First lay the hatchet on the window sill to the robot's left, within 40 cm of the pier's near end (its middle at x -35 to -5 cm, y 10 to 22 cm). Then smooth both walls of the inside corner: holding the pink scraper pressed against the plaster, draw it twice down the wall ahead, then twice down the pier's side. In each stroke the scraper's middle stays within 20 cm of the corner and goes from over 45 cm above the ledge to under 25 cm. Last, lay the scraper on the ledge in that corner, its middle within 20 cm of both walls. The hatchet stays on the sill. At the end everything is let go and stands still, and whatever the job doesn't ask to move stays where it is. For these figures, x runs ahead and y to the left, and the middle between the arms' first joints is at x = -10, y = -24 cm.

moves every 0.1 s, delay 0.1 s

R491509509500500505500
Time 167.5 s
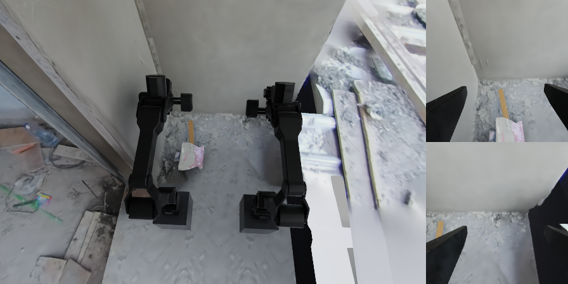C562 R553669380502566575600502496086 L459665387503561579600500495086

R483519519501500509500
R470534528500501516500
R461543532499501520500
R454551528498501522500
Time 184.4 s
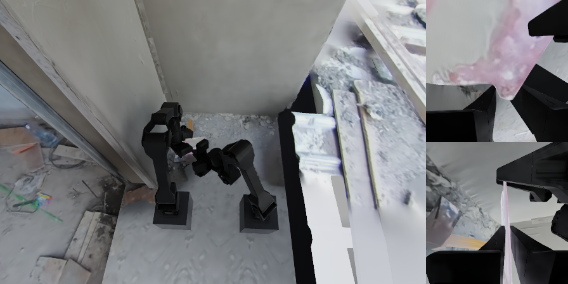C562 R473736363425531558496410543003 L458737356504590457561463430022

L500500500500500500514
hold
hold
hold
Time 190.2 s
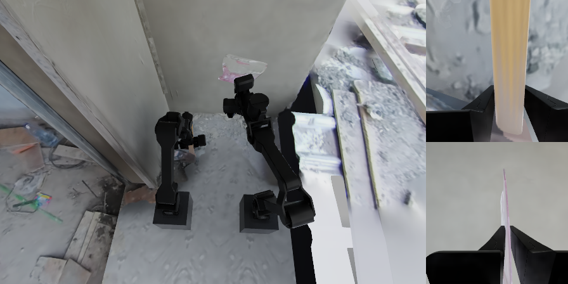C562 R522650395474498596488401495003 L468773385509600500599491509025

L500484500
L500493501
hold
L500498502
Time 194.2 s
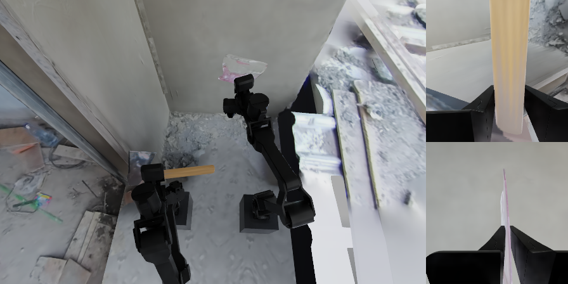C562 R522650395474498596489401495003 L450670310470544584500589453024

L483491491498469506490
L482497493493469506490
L478506493487471503490
L475512493484473501490
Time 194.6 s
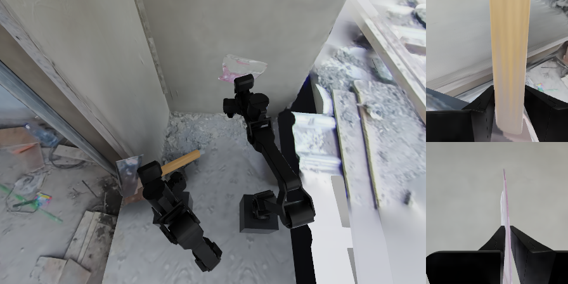C562 R522650395474498596489401495003 L443669307434547559514585449024

L472518490481475496490
L470522486480476493490
L469528481480479488490
L469531476481480485490
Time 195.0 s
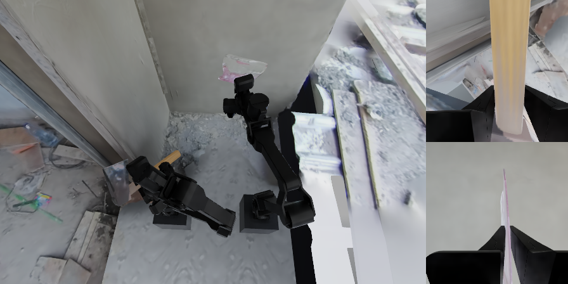C562 R522650395474498596489401495003 L431678302426564520540566436024

L470536469484481480490
L471540462487481477490
L474544458494484476490
L476546455498485476490
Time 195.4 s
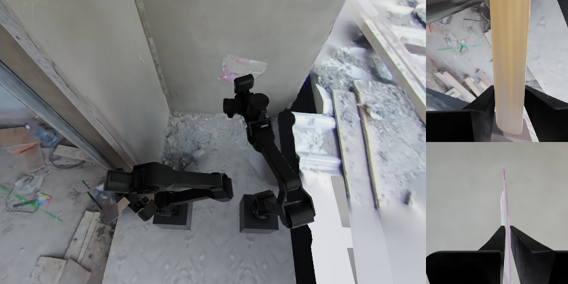C562 R522650395474498596489401495003 L421692290445583491570540440024

L479549455503485478490
L480549455505485481490
R488496508503497499497 L483552457507486485490
R477492517506495499497 L483554461507487487490
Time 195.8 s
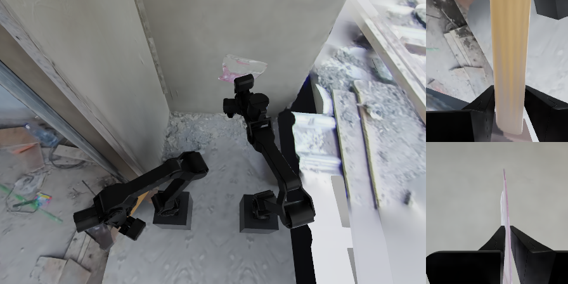C562 R521650396473497596489401494003 L412715271478597488590515460024

R462488526510492499497 L487558465507487490490
R453488530513489498497 L488560469507487492490
R446492530514488498497 L492564475507488493490
R446495528514489499497 L493566480506489494490
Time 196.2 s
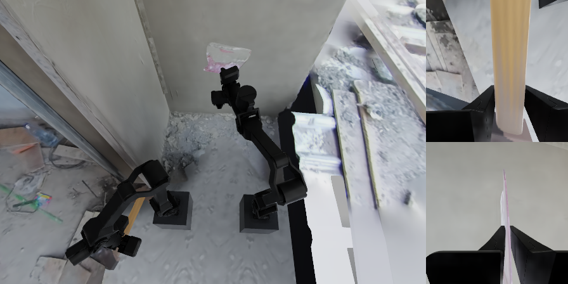C562 R503646408459483590489404476003 L407739258493600495597506478024

R444501525514490499497 L496564487504492495490
R443504523514490499497 L499561491503493496490
R443510519513490500497 L502553496503495497490
R443514517513491500497 L503547498502496498490
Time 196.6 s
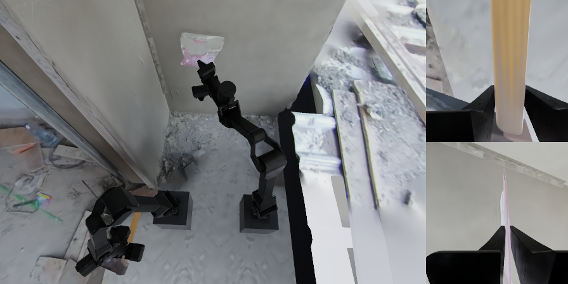C562 R481648418447467578492410457003 L407763255499600500599501488024

R450515515511493500497 L503538501
R457514515510494500497 L504533502501498499490
R470511515506496500497 L502524502
R480508514503498500497 L502518502
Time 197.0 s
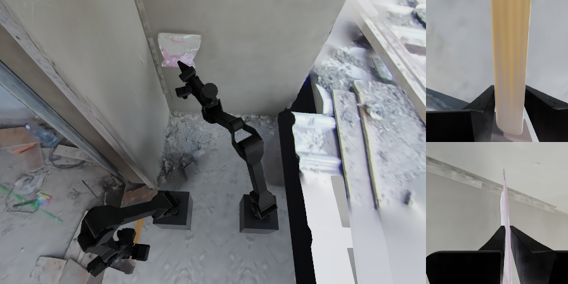C562 R463654424440458568497416446003 L408777255501600501600499491024

R491502508 L501509501
R497500502 L500503500
hold
hold
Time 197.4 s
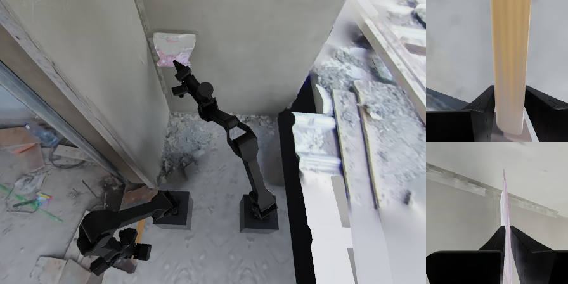C562 R461655426440457568497417445003 L408779255501600501600499491024

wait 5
L501500500500500500518
L501500500500500500518
L500500500500500500517
hold
hold
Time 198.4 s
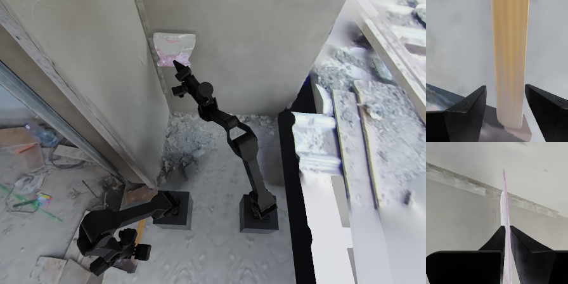C562 R461655426440457568497417445003 L408779255500600500600500491041

hold
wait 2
L500494500
L501489500
L501475501
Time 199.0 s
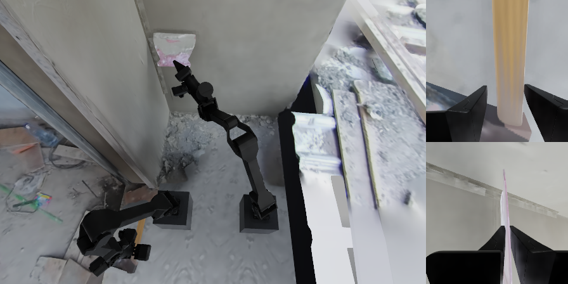C562 R461655426440457568497417445003 L408777255500600500600500491041

L500464501
L500455500
L500452500
L500458500
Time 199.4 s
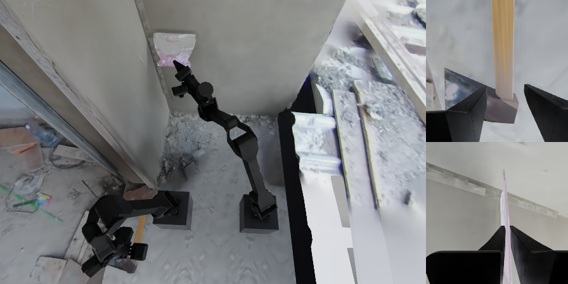C562 R461655426440457568497417445003 L408760255501600501600499491041

L500465500
L500481500
L500494500
hold
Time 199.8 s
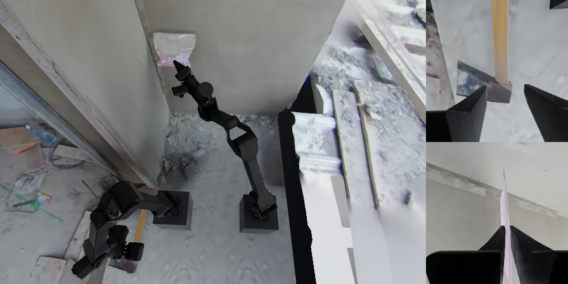C562 R461655426440457568497417445003 L408751255501600501600500491041

hold
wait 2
R500505506
R500510512
R500515515498500500497
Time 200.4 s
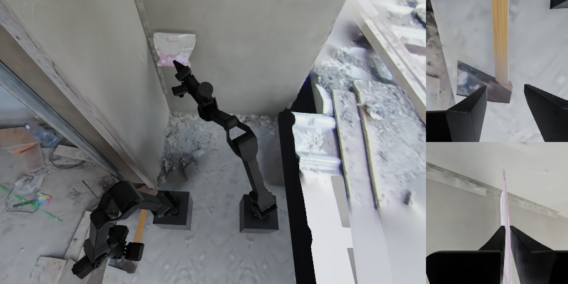C562 R461657428440457568497417445003 L408751255501600501600500491041

R500516514
R500519511498500500497
R500520509498500500497
R501525507497500500497
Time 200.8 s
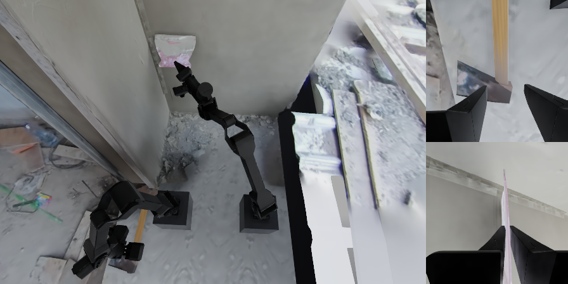C562 R460662431440458567498416445003 L408751255501600501600499491041

R502527506496500500497
R502532504495500500496
R501534502496501499495
R501540501495501499495
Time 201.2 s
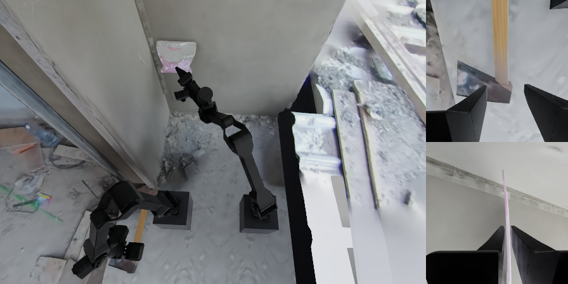C562 R460673432439461569498414449005 L408751255501600501600499491041

R501542501495501500495
R501544501495500500495
R502546501494500499495
R501546501494501499495
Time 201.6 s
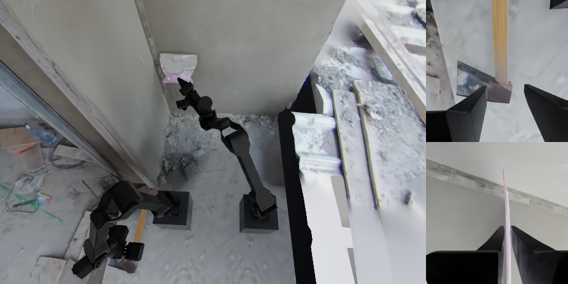C562 R460689431439465571497411454005 L408751255501600501600499491041

R501546501494501500495
R501546501494501500495
R502546501494501499495
R502547501494500499495
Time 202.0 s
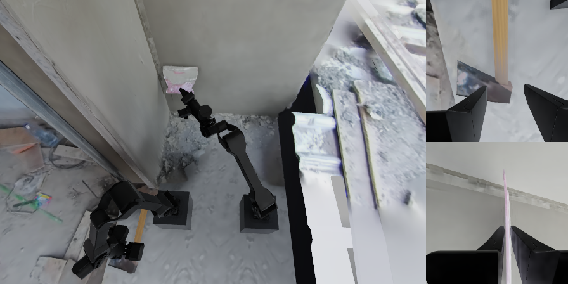C562 R460706430439470573496408460005 L408751255501600501600499491041

R503546502494501500495
R502544502495501500495
R501541502495501500495
R501536501495501499495
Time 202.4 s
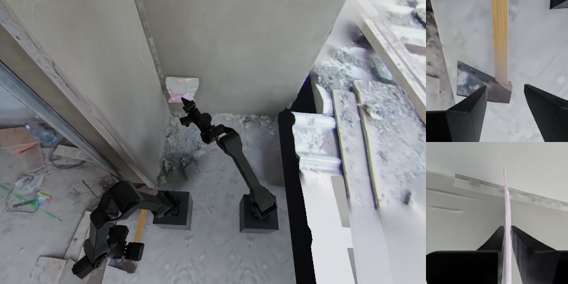C562 R460722430438475575496406465005 L408751255501600501600500491041

R502532501496501500495
R503518502
R503508502
R503503502
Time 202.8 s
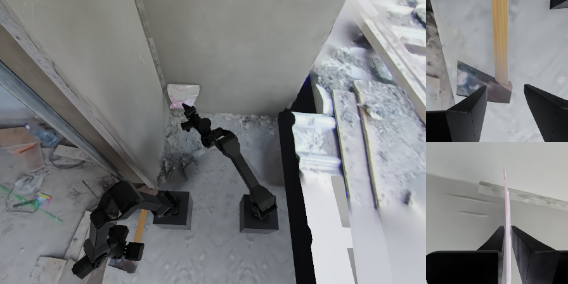C562 R460730429438478575496405468005 L408751255501600501600500491041

R503502503
R503502503
R503500503
R503501502
R502501502
R503502502
R502501502
R502502502
R502501501
R502500502
R502501501
R502501501
R502505498
R502509494
R501506486
R500502480499500499496
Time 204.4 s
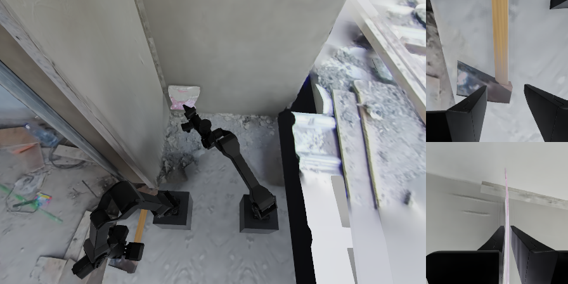C562 R461733428440479577495405470003 L408751255501600501600500491041

R498485479
R497467481502499499500
R498448487506499501500
R499437491509499502497
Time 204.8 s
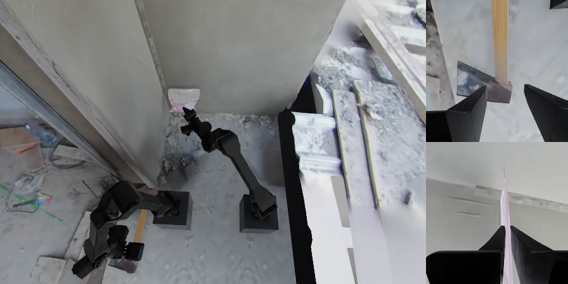C562 R461725421439479577495405470003 L408751255501600501600500491041

R499428496509499502497
R499426499509500501497
R498426499508500500497
R499426500508499500497
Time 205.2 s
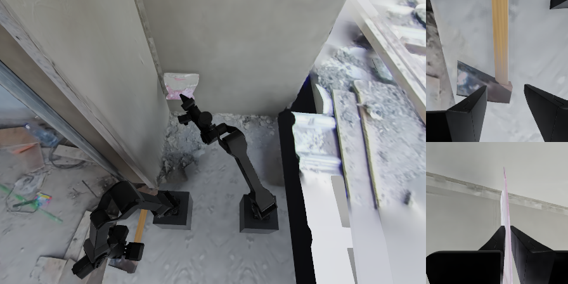C562 R461698421440469574496409460003 L408751255501600501600500491041

R499426500509499501497
R499427500509499501497
R498436501508500501497
R499443503507500500497
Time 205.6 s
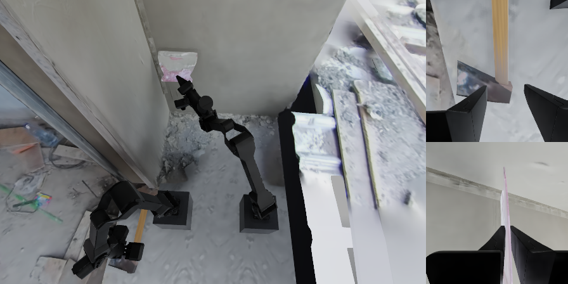C562 R461666423441460570498414449003 L408751255501600501600500491041

R499460506505499500497
R499473509503499500497
R498492510
R499505512
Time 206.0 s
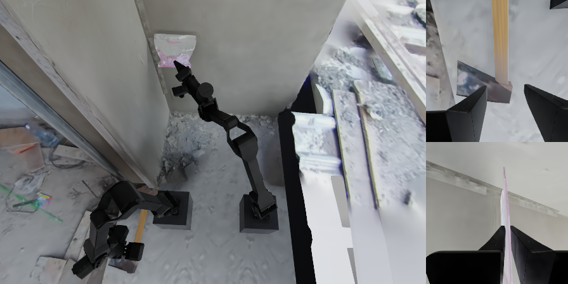C562 R461655427441457568497417445003 L408751255501600501600500491041

R498514512499499500497
R499516512
R499517510498500500497
R498518508
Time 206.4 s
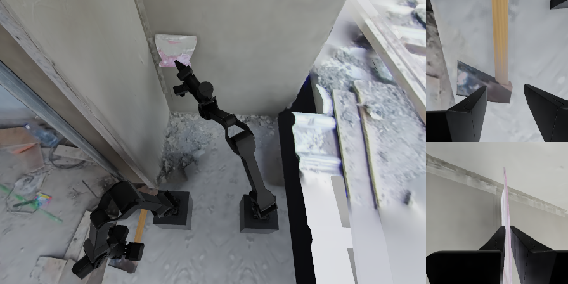C562 R461660431440457568498416445003 L408751255501600501600500491041

R499523506497500499497
R500528505497500499496
R499531502496499499495
R500534500496499500495
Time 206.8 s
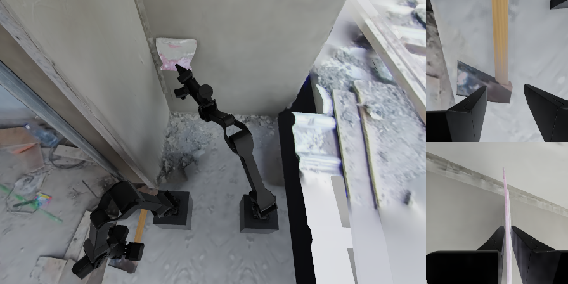C562 R461668433440459569497415447005 L408751255501600501600500491041

R499539499495500500495
R499543500495500499495
R499545500495500499495
R500546500495500499495
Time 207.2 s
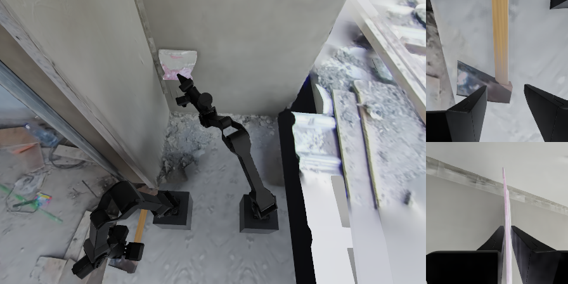C562 R460684432439464570497412452005 L408751255501600501600500491041

R501546500495500499495
R500545499494500500495
R500546500494500500495
R500546500494501499494
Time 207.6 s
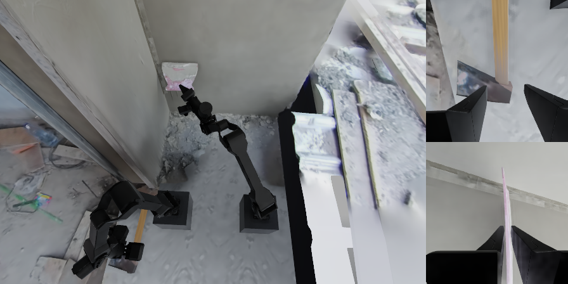C562 R460701431439469572497409459006 L408751255501600501600500491041

R501546500495501499494
R501545500495500499494
R501544500495500500494
R501541501495501500494
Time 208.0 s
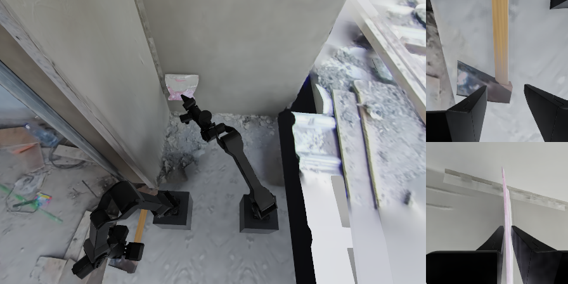C562 R460718431438474574496407464006 L408751255501600501600500491041

R501535500496501500494
R501531500496500499494
R501518501
R501508501
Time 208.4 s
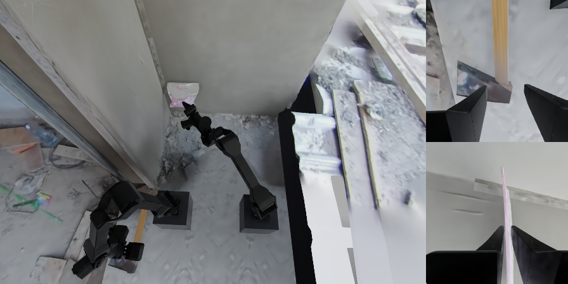C562 R460729430438477575496405468006 L408751255501600501600500491041

R502501501
R502502501
R501502501
R502502501
R501502500
R502502501
R502502501
R502502501
R501502501
R502502501
R501502500
R502502501
R501505489496500502495
R500508477493499503495
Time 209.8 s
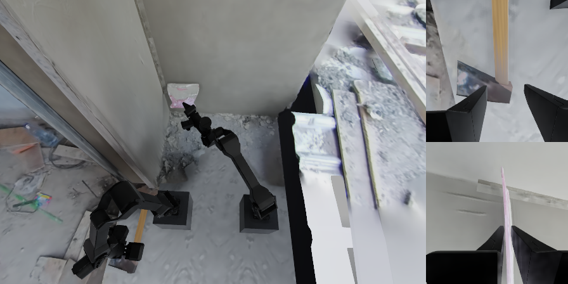C562 R460730429438479576496405470005 L408751255501600501600500491041

R504499470483495515495
R505483468476491526500
R506466470471489536500
R507459474470488539500
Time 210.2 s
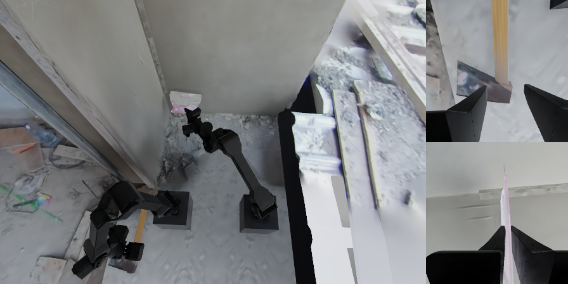C562 R463726418438485577527404502003 L408751255501600501600500491041

R509456476469488541497
R510454476470487542497
R511454475470487542497
R512455474471486542497
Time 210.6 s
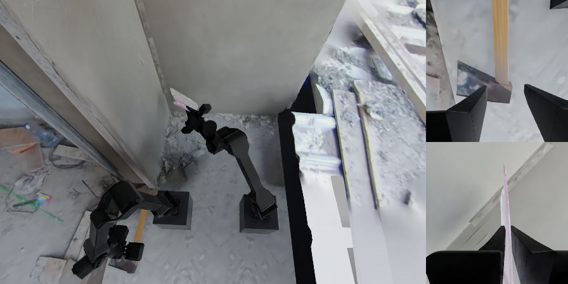C562 R468708409438482576571445544003 L408751255501600501600500491041

R512456474471486542497
R511459475471485541497
R509460478471484541497
R507463481471483542497
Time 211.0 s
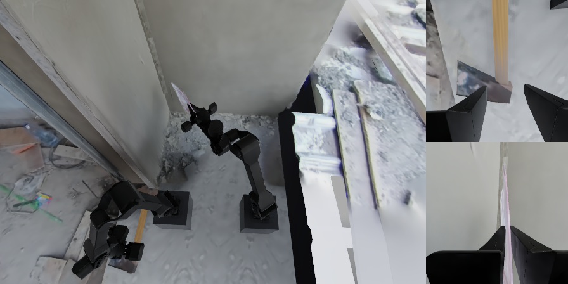C562 R472691400438476574574513566003 L408751255501600501600500491041

R503464486472483542497
R501464491471482541497
R496463499472481541497
R492462506472480541497
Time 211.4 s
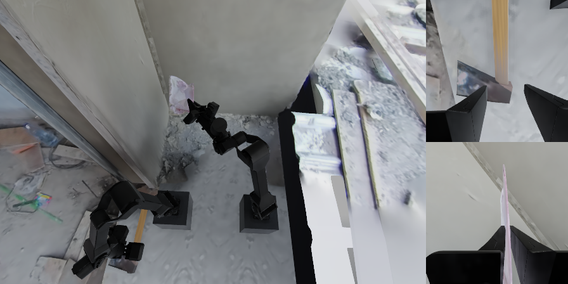C562 R473679398438471573540568562003 L408751255501600501600500491041

R484461517473479540497
R477459526473478540497
R473463533476479536497
R471467537479481531497
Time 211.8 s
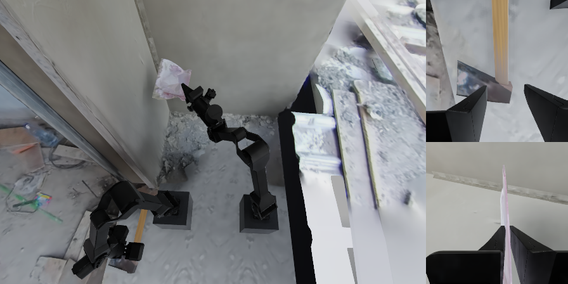C562 R466662408438462569473592527003 L408751255501600501600500491041

R474475532486486523497
R479481526490489517497
R484489518494492511497
R488492514495494508497
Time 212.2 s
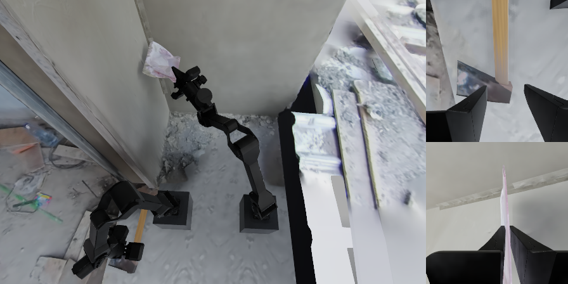C562 R457656421439458567447585506003 L408751255501600501600500491041

R493495506498497504497
R496497500
R498498498
R498498498
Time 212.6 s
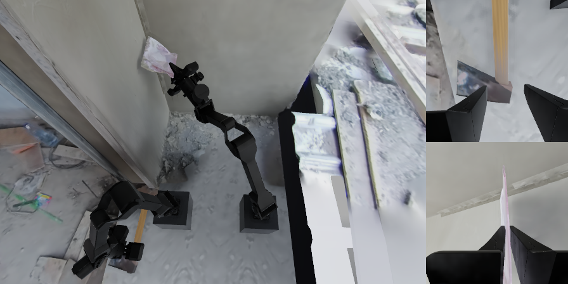C562 R456655423439457567444583502003 L408751255501600501600500491041

R498498498
R498499498
R499498498
hold
hold
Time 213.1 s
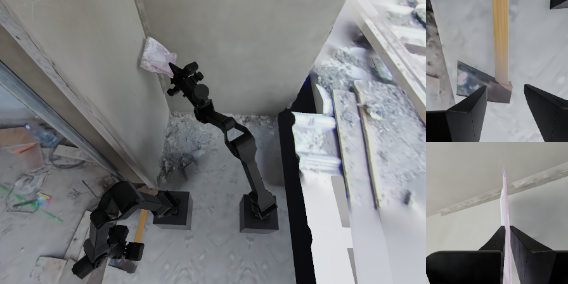C562 R455655422439457566444583503003 L408751255501600501600500491041

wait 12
R493505499500500499497
R488509500
R486515501500500498497
R486519502
R489520501499500498497
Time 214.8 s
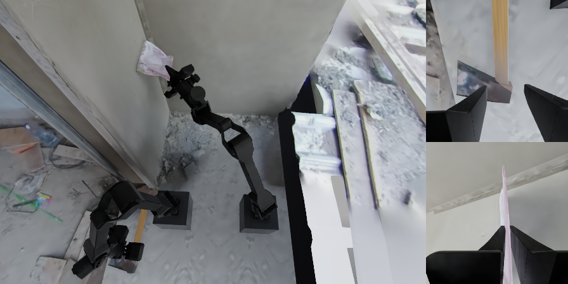C562 R451659422438457566446584503003 L408751255501600501600500491041

R490523500499500497497
R493526500499500497497
R494531500499499496496
R496534500499499496495
